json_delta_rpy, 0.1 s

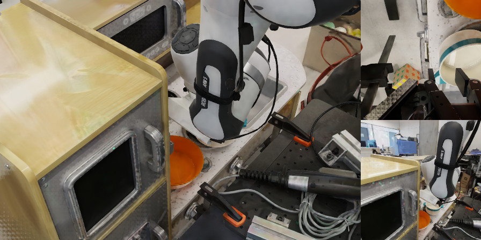R 471 -70 213, 0 -39 -92, 100 0 0, 35. Camera 34 556 991, 48 -51 -71, -73 -68 0

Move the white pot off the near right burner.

{"arm": {"position": {"x": 1.4, "y": -1.2, "z": -3.3}, "rotation": {"roll": -0.5, "pitch": 0.0, "yaw": -0.8}}}
